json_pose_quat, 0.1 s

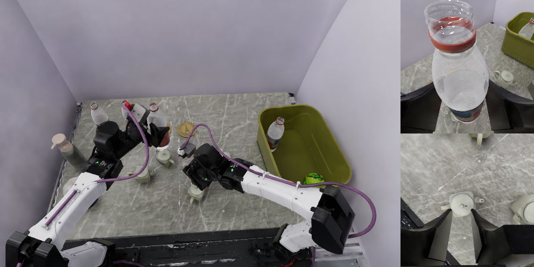R 235 -12 155, 41 53 -74, 79 -62 -1, 31. L 369 102 315, 73 -68 -7, -68 -74 0, 62. Camera -124 -5 955, 57 -4 -82, -6 -100 0
{"right": {"position": [0.235, -0.012, 0.155], "rotation": [0.162, -0.839, -0.407, -0.322], "gripper": 0.031}, "left": {"position": [0.369, 0.102, 0.315], "rotation": [0.247, 0.681, -0.267, 0.635], "gripper": 0.062}}

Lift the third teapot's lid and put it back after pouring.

{"right": {"position": [0.237, -0.010, 0.135], "rotation": [0.155, -0.842, -0.407, -0.319], "gripper": 0.030}, "left": {"gripper": 0.057}}
